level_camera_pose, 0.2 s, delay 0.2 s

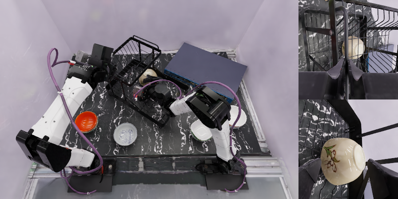R -38 756 562, -66 16 74, 29 -85 44, 78. L -184 570 490, -20 65 73, 46 -59 66, 6. Camera 850, -2 86 51, 100 2 0
R490689391434516574529415544078 L454642373480565573546441566006

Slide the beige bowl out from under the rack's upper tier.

R498685392432506574556440557078 L454642372479566573546441566028
